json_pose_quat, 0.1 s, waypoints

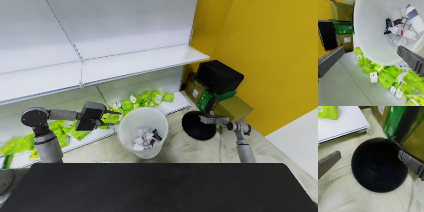R 650 -393 325, 73 1 -69, 2 -100 1, 92. L 487 260 514, 38 -63 -68, -36 58 -73, 85. Base. Camera 144 1 1023, 66 0 -75, 0 -100 0
{"right": {"position": [0.650, -0.393, 0.325], "rotation": [0.001, 0.919, 0.010, 0.395], "gripper": 0.092}, "left": {"position": [0.487, 0.260, 0.514], "rotation": [0.105, -0.247, 0.882, -0.386], "gripper": 0.085}, "base": [0.000, 0.000, 0.000]}

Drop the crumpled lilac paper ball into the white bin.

{"right": {"rotation": [0.000, 0.917, 0.011, 0.398]}, "left": {"position": [0.486, 0.261, 0.516], "rotation": [0.113, -0.245, 0.882, -0.386], "gripper": 0.086}, "base": [0.000, 0.000, 0.001]}
